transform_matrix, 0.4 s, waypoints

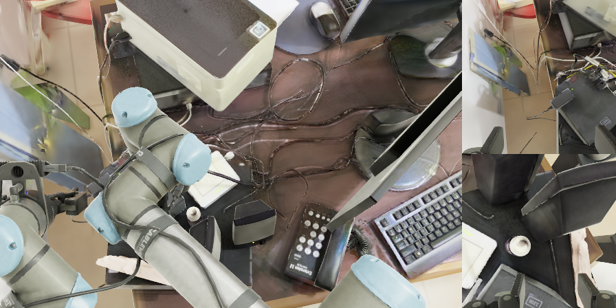R 384 58 280, -34 -13 -93, -89 38 27, 55. L 370 261 444, 50 3 -87, 1 -100 -3, 87. Camera 82 -57 1462, 33 -1 -94, -4 -100 0
right matrix: -0.317 -0.886 -0.339 0.384 -0.918 0.377 -0.125 0.058 0.239 0.271 -0.932 0.280; gripper: 0.055
left matrix: 0.868 0.007 0.496 0.370 -0.008 -1.000 0.027 0.261 0.496 -0.027 -0.868 0.444; gripper: 0.087

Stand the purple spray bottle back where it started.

right matrix: -0.711 -0.606 -0.356 0.401 -0.593 0.789 -0.160 0.036 0.378 0.097 -0.921 0.274; gripper: 0.054
